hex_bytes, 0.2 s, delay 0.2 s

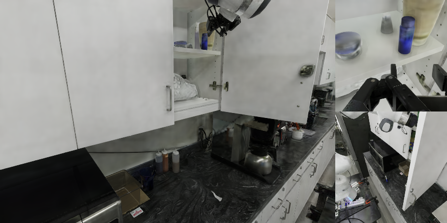R 224 -175 813, -17 39 90, 98 -2 20, 57. Camera 685, -1 23 97, 100 2 0

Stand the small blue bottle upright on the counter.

8118038547FE7FC8125E5
